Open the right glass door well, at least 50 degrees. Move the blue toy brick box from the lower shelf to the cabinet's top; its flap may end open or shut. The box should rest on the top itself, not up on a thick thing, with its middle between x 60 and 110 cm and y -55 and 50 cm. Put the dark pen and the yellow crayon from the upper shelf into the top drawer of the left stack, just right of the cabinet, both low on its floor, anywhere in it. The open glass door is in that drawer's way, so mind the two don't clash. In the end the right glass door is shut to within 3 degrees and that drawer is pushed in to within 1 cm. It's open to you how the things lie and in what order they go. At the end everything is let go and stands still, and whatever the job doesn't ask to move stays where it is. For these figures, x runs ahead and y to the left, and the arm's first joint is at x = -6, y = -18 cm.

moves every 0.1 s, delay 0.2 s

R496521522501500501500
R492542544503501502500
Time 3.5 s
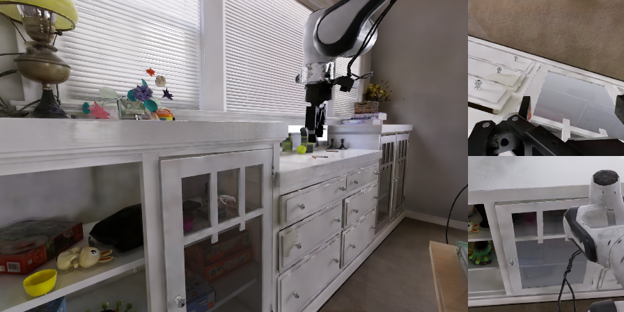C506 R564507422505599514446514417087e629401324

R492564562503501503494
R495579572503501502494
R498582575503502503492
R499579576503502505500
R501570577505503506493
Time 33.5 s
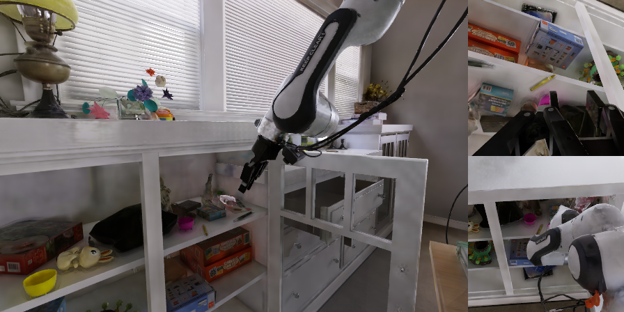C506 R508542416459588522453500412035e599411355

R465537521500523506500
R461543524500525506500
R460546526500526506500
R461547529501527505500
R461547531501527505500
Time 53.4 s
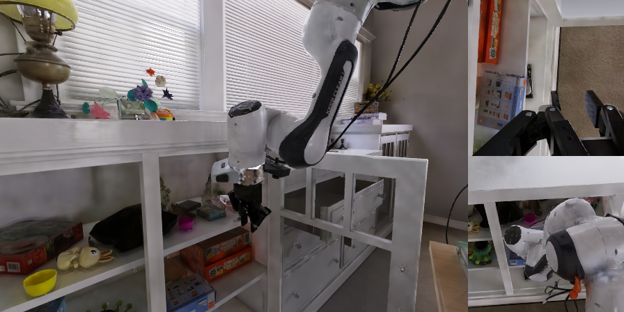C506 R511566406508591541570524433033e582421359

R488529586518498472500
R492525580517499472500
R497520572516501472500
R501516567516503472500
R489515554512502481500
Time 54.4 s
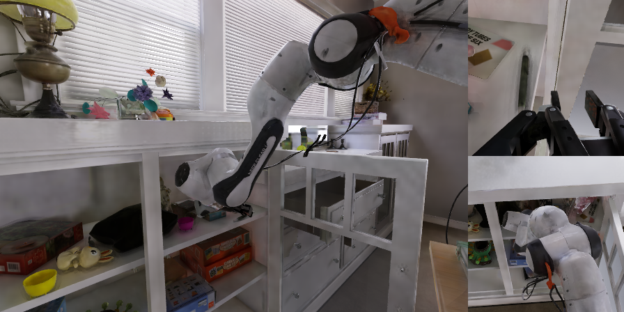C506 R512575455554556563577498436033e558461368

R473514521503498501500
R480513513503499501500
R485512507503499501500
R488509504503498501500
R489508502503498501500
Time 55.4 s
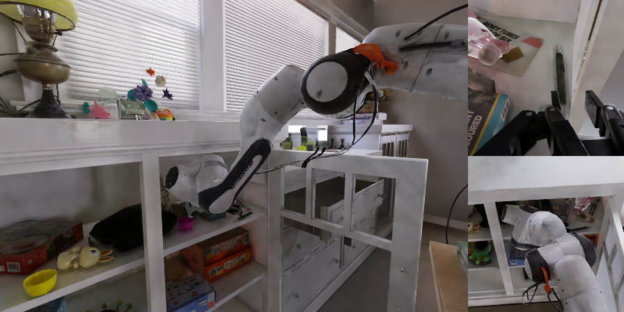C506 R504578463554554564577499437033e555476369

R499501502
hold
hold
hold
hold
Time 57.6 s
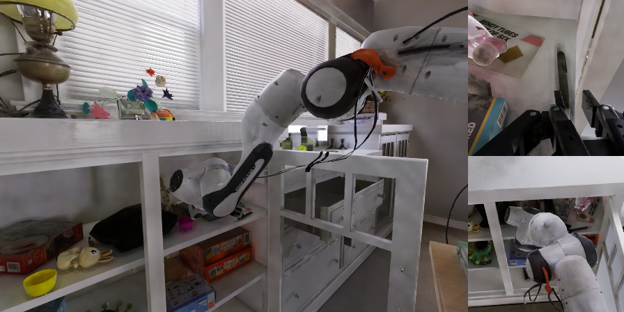C506 R506581466553555564577500436026e556478370

R497508506
R495505506
R495504506
R495502506
R496501505
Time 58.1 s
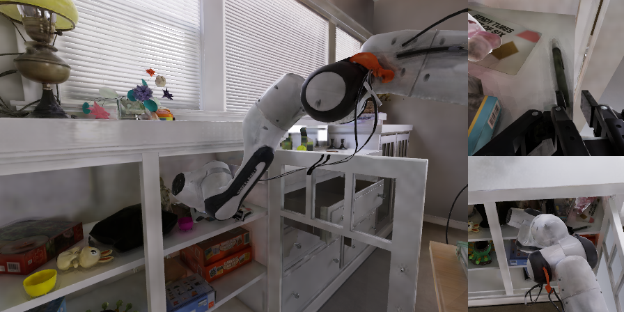C506 R507584466554555564577499436023e556480371

R497501503
hold
hold
R500501499500499499476
R500501499500499499476
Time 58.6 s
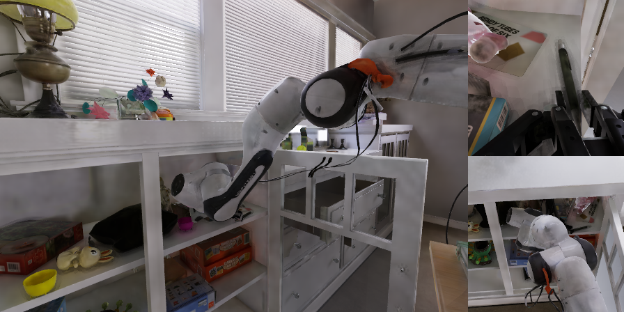C506 R506584468553555565577501436024e556482371

R501501499500499499479
R502501498500500500488
R502501498500500500491
R502501498500500500491
R502501498500500500491
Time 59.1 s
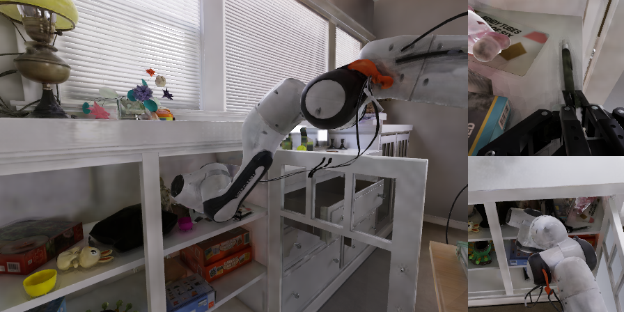C506 R506584468553554566578500437009e556481370

R502501498
R502501498
R502501498
R502501498
R506493493
R511486488
R523483475
R533480463
R532481456497487490491
R529483452493473478491
R526486448491462469491
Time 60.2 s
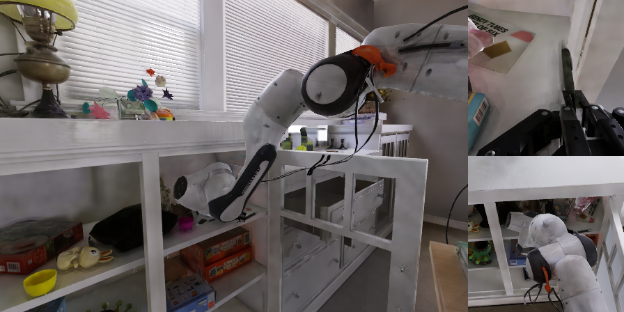C506 R511584463553553566579497438009e556475369

R525488446489457463491
R527488445488455460491
R528487445487455459491
R525488450487455459491
R521490454487455459491
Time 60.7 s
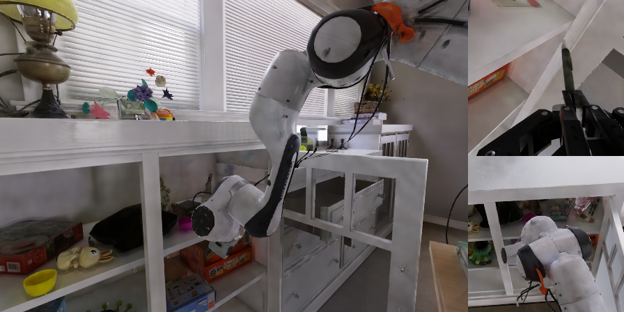C506 R519587444537543582588456483009e554460362

R511493464489456460491
R503497472491456461491
R489502484494456461491e498487481
R479506492497456462491e495497484
R464511504501456462491
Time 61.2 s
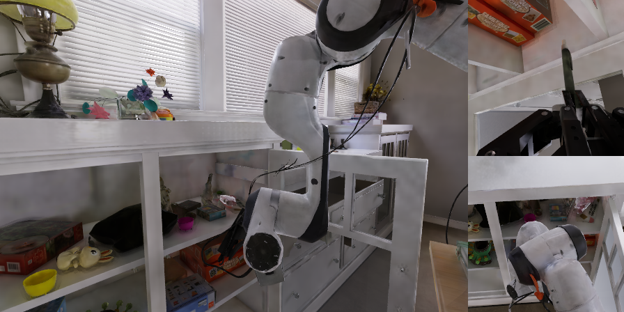C506 R525592428509543590547419535009e554452354

R453517513504455462491
R442524524509454461491
R432530533513453461491
R427533535517452460491
R425536533520450459491
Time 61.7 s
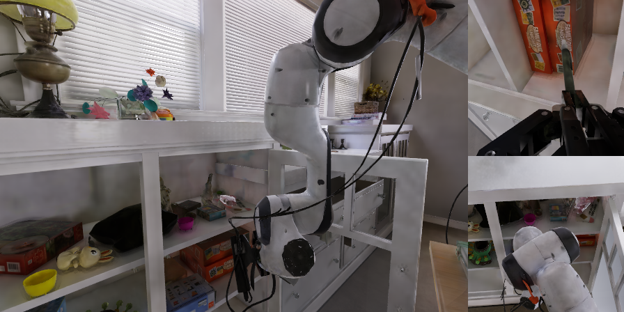C506 R515599430480546587479412542009e551457351

R427537526523449458491
R429538521526448458491
R433529526520463471491
R435521532514478484491
R437514538508489494491e509559516
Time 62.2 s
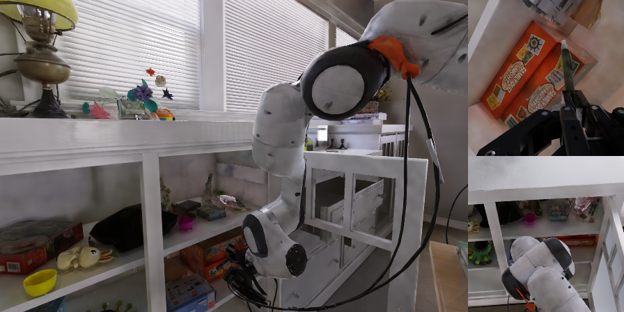C506 R495612440453545576424435491009e547476352

R438510543506494498491e516560525
R443510545504497500491
R447511544504498502491
R457514534503499502491
R465517524502498502491
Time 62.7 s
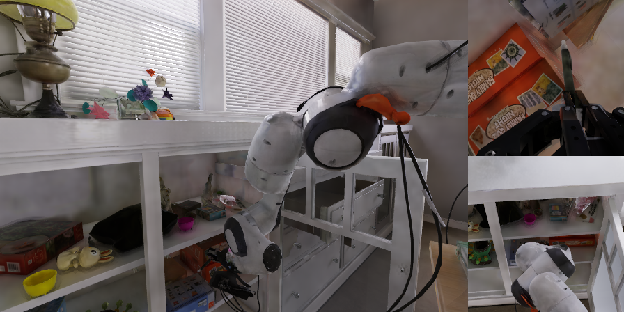C506 R478618453448544573420445476009e549495357

R472513512501498502491
R477505506501498503491
R481498503501499503491
R483492503
R485490503
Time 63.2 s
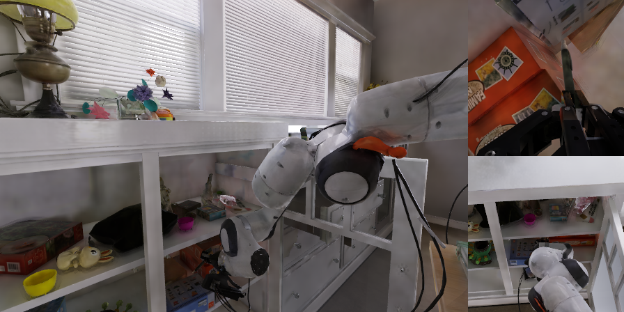C506 R472624460447543573420445475009e558511364

R487489504
R491491504
R495494503
R498498502
R500501500
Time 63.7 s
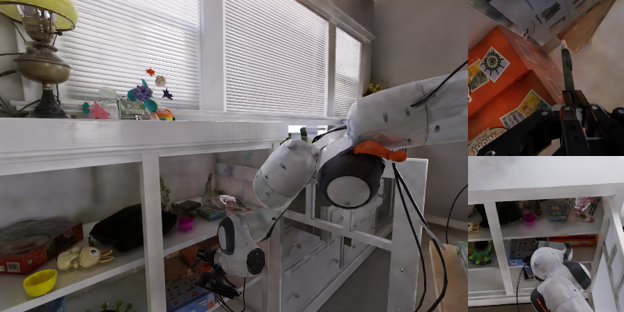C506 R468622460446541573421444474009e560513365

R501502499
R501502498
hold
hold
hold
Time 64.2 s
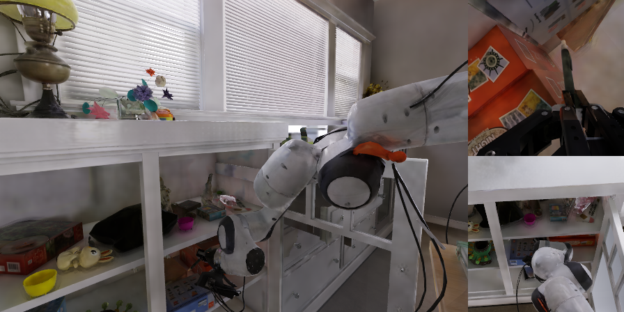C506 R468623461446541574421444474009e561514366

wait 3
R500503499
R500507497
R500511496
R501515496
R503512497
R507507502
R510503502501500500491
R511502498
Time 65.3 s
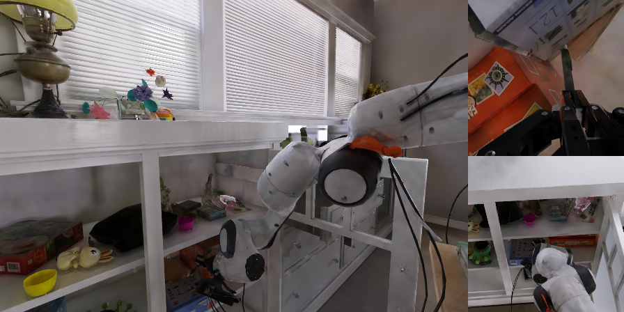C506 R468627457447543573421444475009e562515367

R514500495498499498491
R518498494496500497491e482469495
R523496491492500495491e479460495
R527494489490500493491
R530494487489501492491
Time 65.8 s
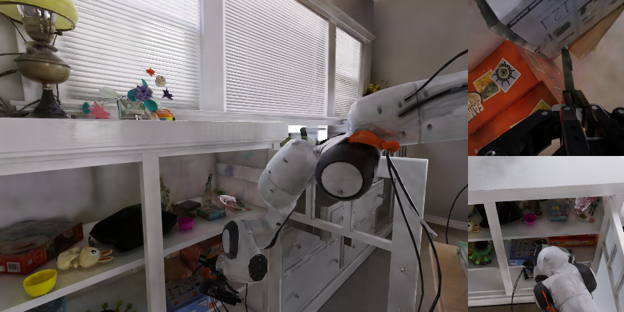C506 R470627458447543573421444475009e561513368

R533494485488501491491
R534495482489501491491
R534495480489501492491
R528496483492501494491
R522497486494501496491
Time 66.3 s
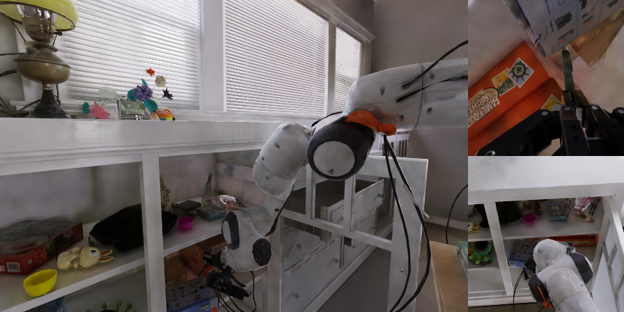C506 R476625455450554568417448480009e557502368

R516498490496500497491
R513499492496500498491
R511499494497500498491
R510499495497500499491
R509499496
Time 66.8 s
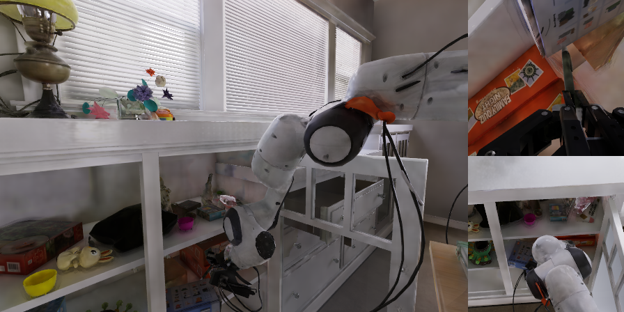C506 R480625452452558566415450482009e555496367

R506499497
R503499498
hold
hold
R498500501
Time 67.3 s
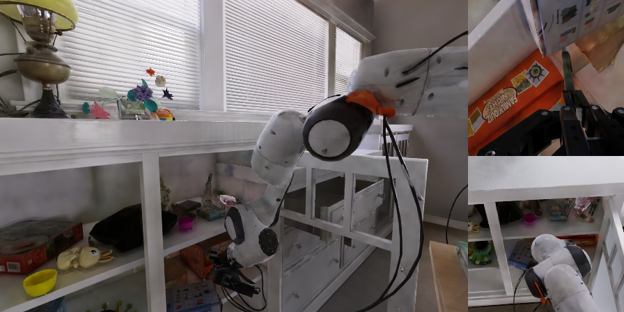C506 R483624450453561564414451484009e554493367

R498500502
R498500502
R498500502
R498500502
R498500502
R498500502
R498500502
R501500499
R504500497
R507500495
R510500492
R509500492
R507499493
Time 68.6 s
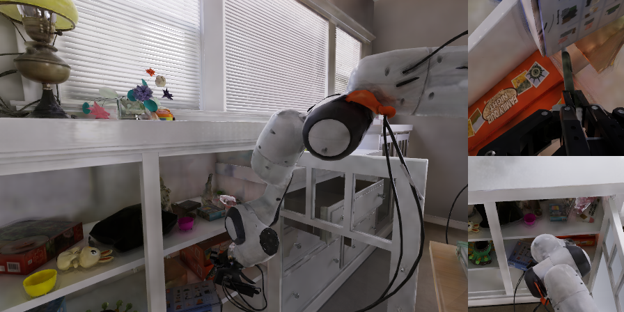C506 R483624450453561564415451484009e554493367

R505499494
R504499495
R504488497503501502491
R505477498506501504491
R515470495507502505491
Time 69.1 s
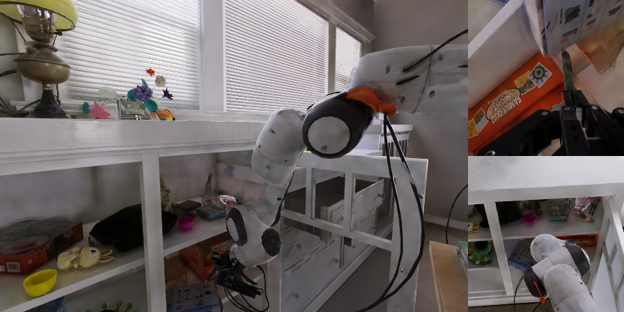C506 R484625449453561564414451484009e554491366

R525464491507502505491
R539463485507503504491
R550463481506503504491e489446474
R545446476500508504491e494430472
R535429473494512504491
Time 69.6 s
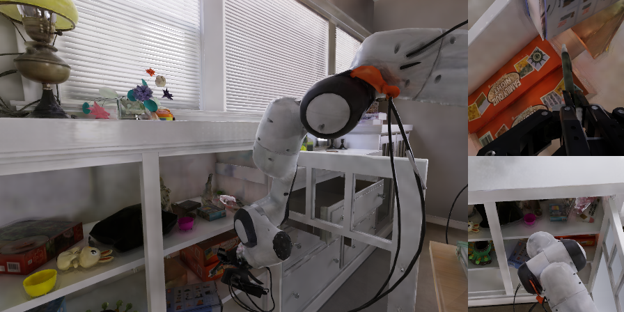C506 R491618447451554569417448482009e551480362

R524412466489514505491
R521403462486515505491
R524401454484514505491
R527403449484513505491
R530406442485510505491
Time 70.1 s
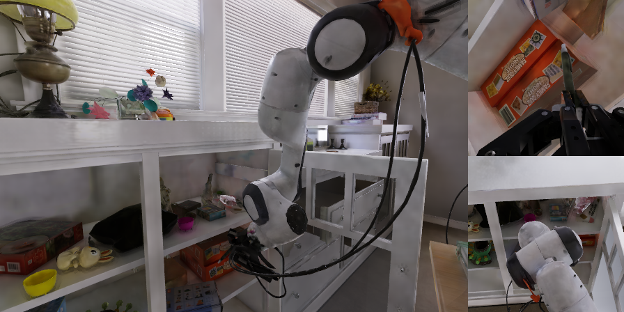C506 R500596437457559569418443497009e553455354

R531409438486508505491
R534413435487505505491
R536415433488503505491
R540419433490501504491
R543422433492499504491
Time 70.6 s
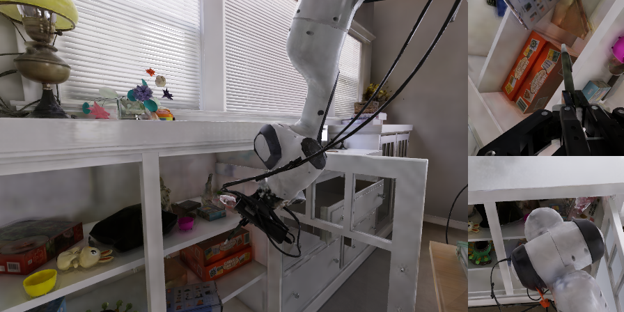C506 R508565415460570559422440517009e572423344

R547429434494498503491
R551434435496497503491
R553442443498498503491
R553447452500500504491
R545450476502506506491e606496461
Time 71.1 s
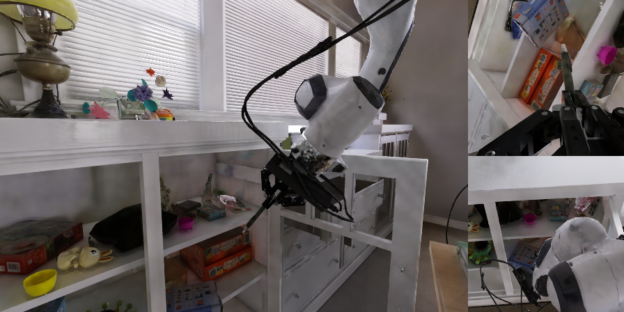C506 R525542387457576549423441524009e608404335

R538450498505511508491e587503453
R526446527508519511491
R517443547509525514491
R511435572510533517491
R508430587509538520491e511504470
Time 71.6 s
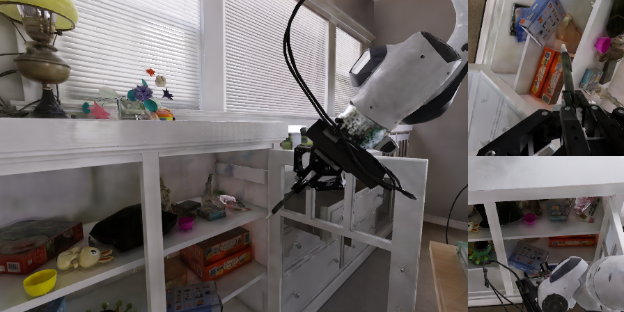C506 R538530380456573553433435534009e636402325

R514425599508544522491e499501474
R519422606507547523491
R531423605506548524491
R539426601505548524491
R552431592504548524491
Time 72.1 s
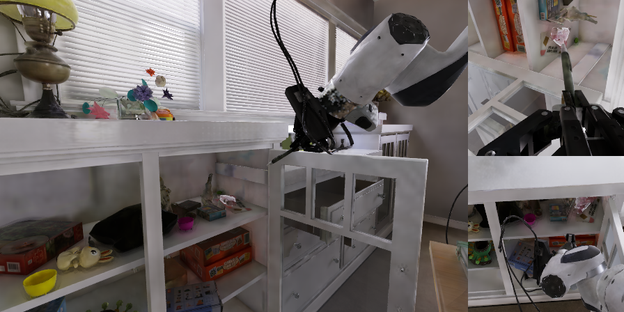C506 R545507410473558577474419552009e643403316

R561435586503548524491
R570441576501548523491
R576445568500548523491
R578452557499547524491
R578457548498546524491
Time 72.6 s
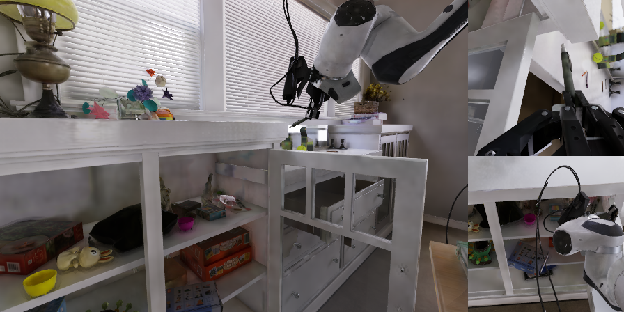C506 R566484440507551586531417547009e642403314

R570468542497543524491
R562477538496540524491
R547491539495536524491
R537501542495534524491
R524514549495531523491
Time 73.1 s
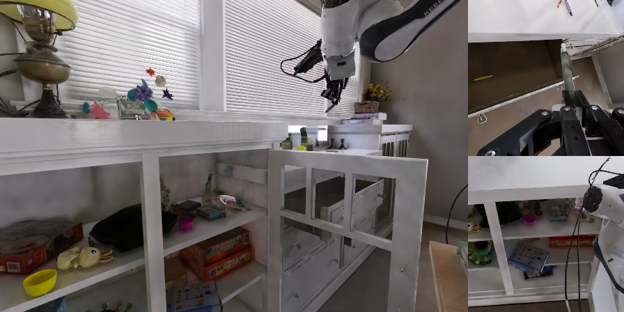C506 R594472454534561572574436520009e641403316

R515523556495529522491
R505534564496526522491
R499542571498524522491
R498550576499523520491
R500554578500524519491
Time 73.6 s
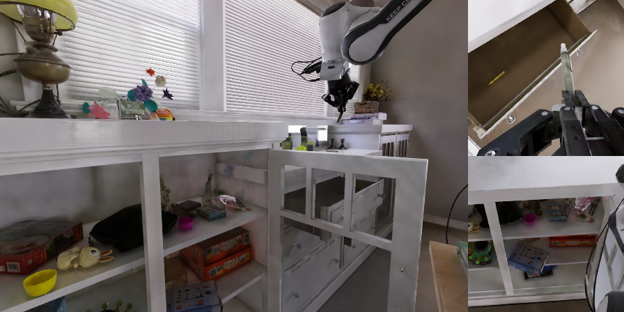C506 R603481466535577553592462493009e631402329

R504558578501524517491
R506561578502524516491
R510565576503525515491
R513568574504525514491
R516572570504525513491
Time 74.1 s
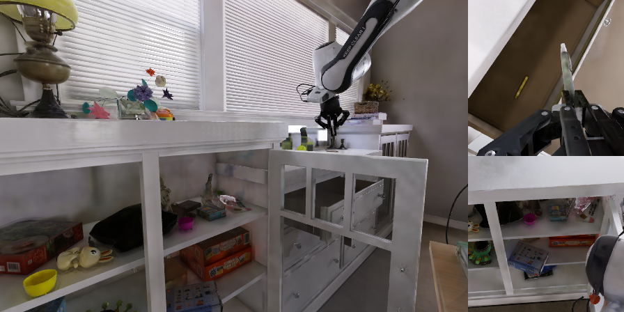C506 R605505486529587540593484466009e613407352

R516576567504525513491
R517580563504525513491
R519583560505525513491
R521587555506524512491
R523590550506524512491
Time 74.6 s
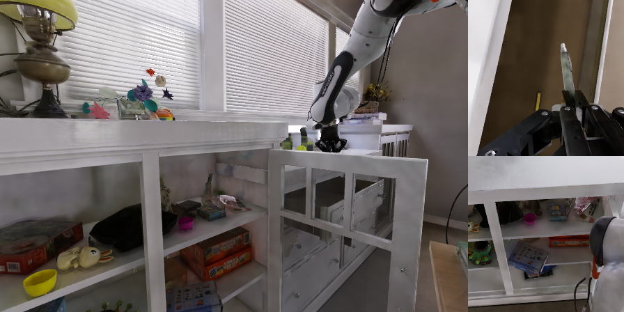C506 R614534502528591532578498437009e602423376

R524592544506524511491
R525594540506524511491
R515578534506517509491
R505562529505510506491
R495545524505504505491
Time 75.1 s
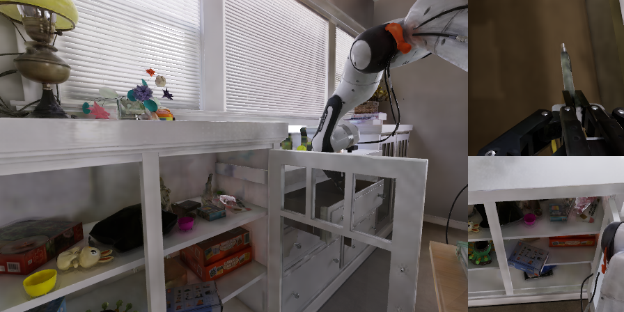C506 R625567511527593526554508416009e602446394

R488533520504502504491
R486527516504501504491
R487526513504501504491
R488528510503500504491
R488531508503500503491
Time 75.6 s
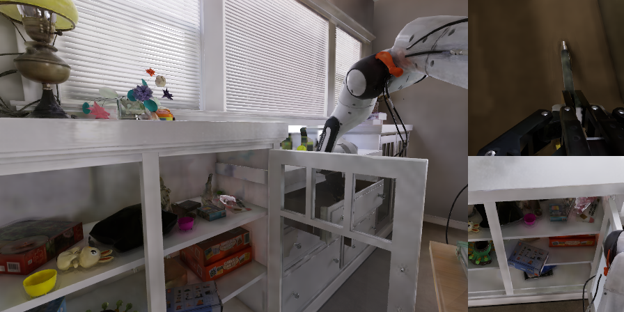C506 R625583514527593526549510413009e603459400

R488534507502500503491
R488535506502501503491
R491528507502501503491
R494520508502501503491
R496513508502501503491
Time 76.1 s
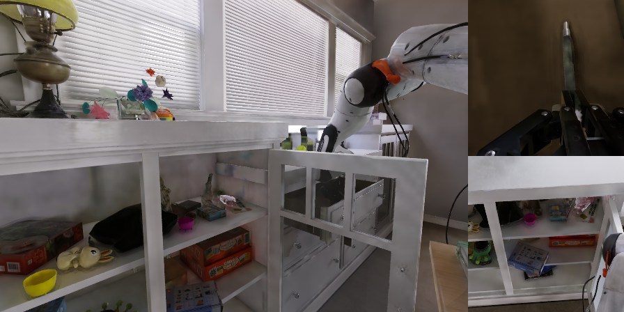C506 R622591513526593527549511414009e602464401

R497508509502501503491
R497506509503501503491
R497505509503501503491
R497505509502500502491
R498504507
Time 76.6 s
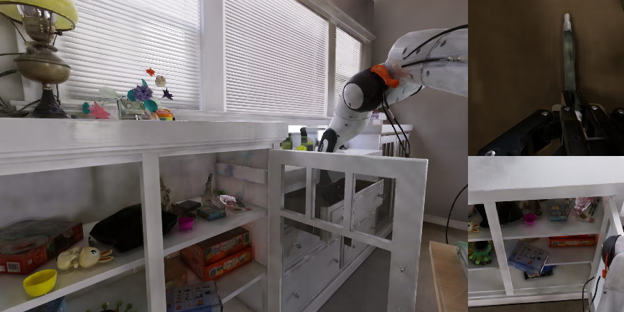C506 R621594514526593527549512413009e602467402

R499503505
R499501502
hold
hold
hold
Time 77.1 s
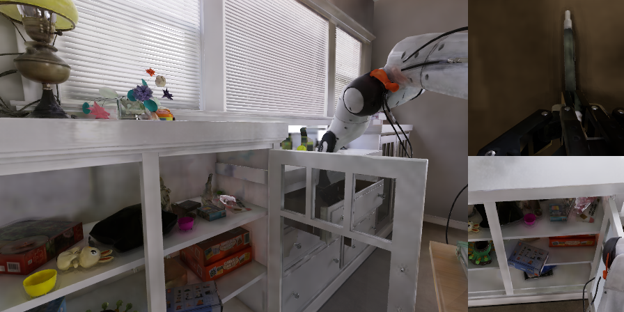C506 R621596516525593529548514413009e602470402

hold
hold
hold
hold
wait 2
R500499499500500500519
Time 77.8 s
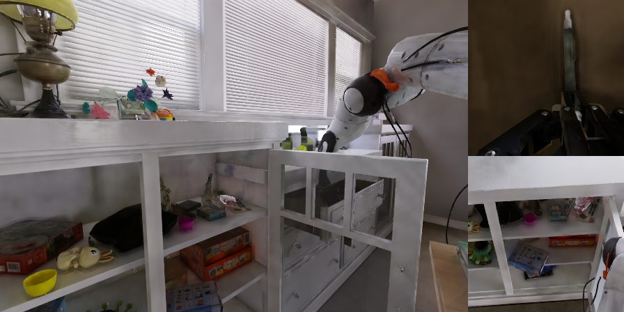C506 R620596516524593529549514414009e602470402

R500499499500501500519
R500499499500501500518
R500499499500500500510
hold
hold
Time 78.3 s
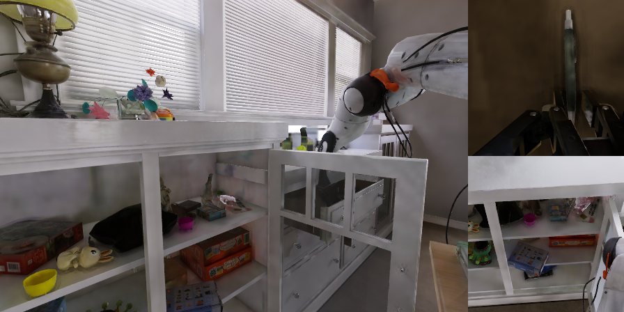C506 R620596516524593529549514414027e602470402

hold
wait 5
R501475499
R500451499
R501431496500499500500
R501421491499497499500
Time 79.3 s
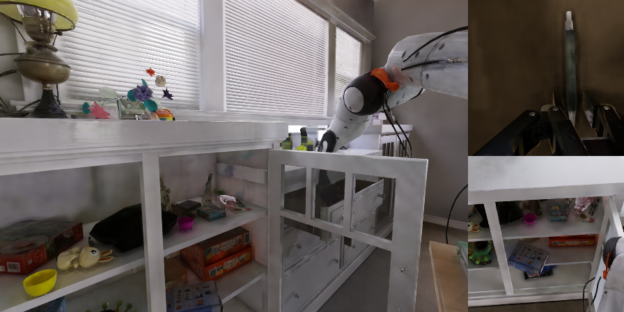C506 R620594516524592529549515414028e603467402

R504432474498487497492
R506446459498478494492
R508462445499468493486
R507471437501462493491
R508476433501458494486
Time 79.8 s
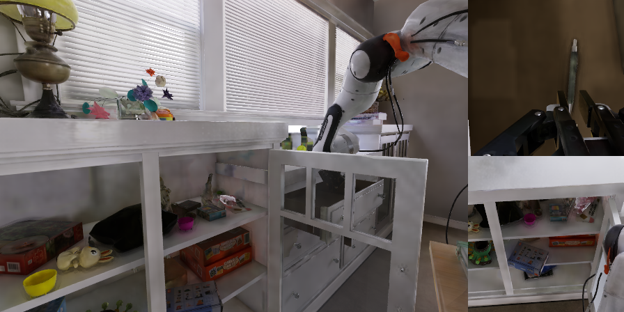C506 R621567513521591537565515425017e606446395

R510475433501457494492
R517478435502457493491
R523482438503456493500
R530491441503457493500
R535499444503458493500
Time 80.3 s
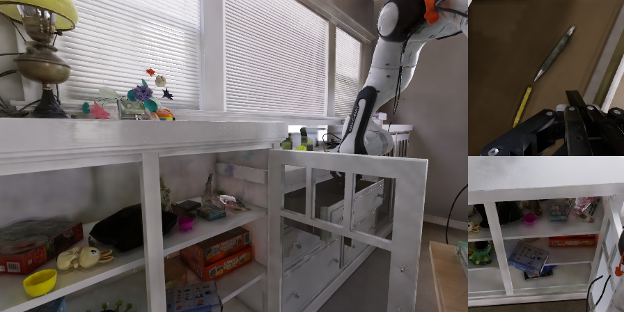C506 R623562493507588546594511466001e618430386

R532513458503466494500
R525525471503474496500
R511541490502485498500
R499555504501492499500e489544541
R493551515500497500500e479544543
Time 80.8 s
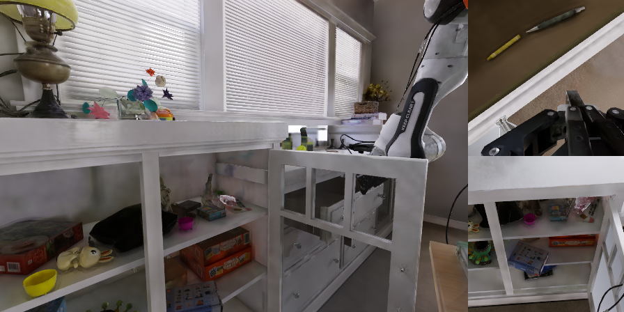C506 R633563474491587549599503513000e640425380

R494543522
R496529527
R499518529
R500512528501502499500
R500510527
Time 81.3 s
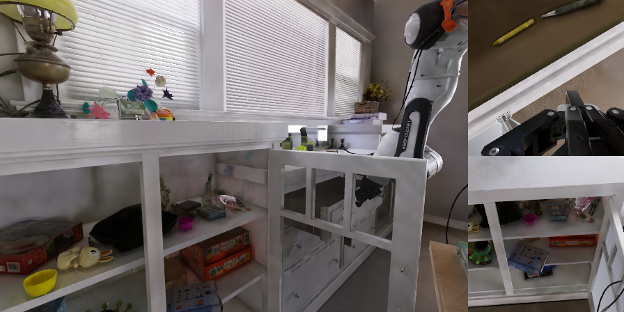C506 R627575475487586548598504520000e636434389

R494511531502499500500
R488511536504496500500
R482511543506493501500e493533521
R477510548508492502500e493537523
R474510550509491503500
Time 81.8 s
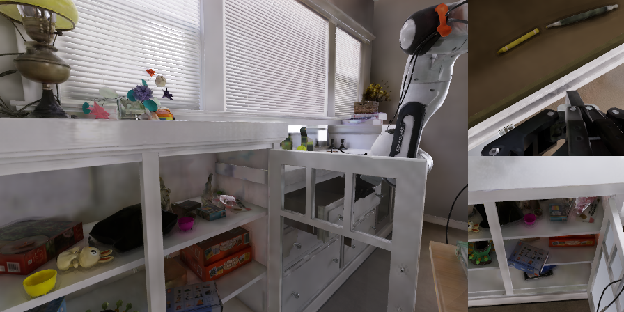C506 R623575481485585550597503524000e635437391

R473510551509491503500
R473510550509491503500
R473510549510491504500
R473509549511491504500
R473509548512490504500
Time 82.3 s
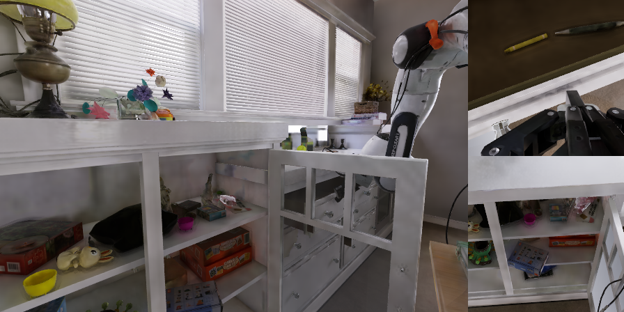C506 R613575493477580555593502537000e634446396

R473509548513488503500
R472509548513487502500
R472508547514488502500e502556516
R473508546514488502500e503558514
R477509541511491501500
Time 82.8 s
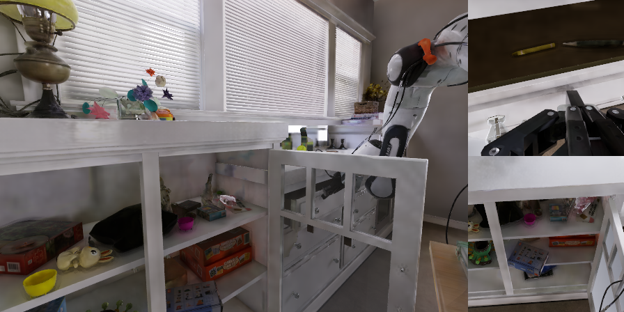C506 R603575505466572561587499550000e634456401

R480510537508494501500
R484510533505497501500
R486510530
R492511527
R495512524500503500500e512530502
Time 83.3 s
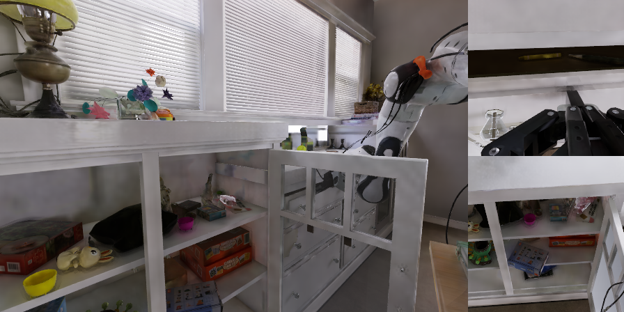C506 R593575515458565564580493559000e634467404

R498512522499504500500e513528501
R500512520499504500500
R502512519499504500500
R503513519499504500500
R505513517499504500500
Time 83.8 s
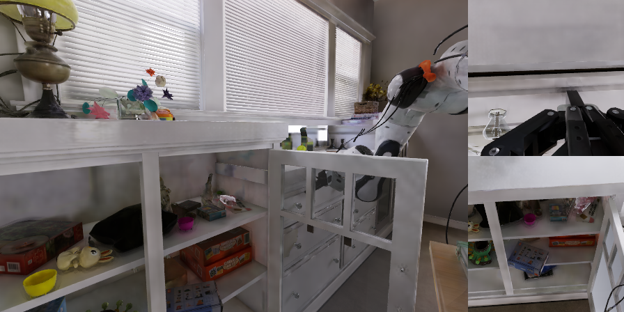C506 R589574519457564564579493560000e637472404

R507513515500505500500
R508513514500505500500
R507513514499506500500
R507513514500505500500
R507513514500505500500
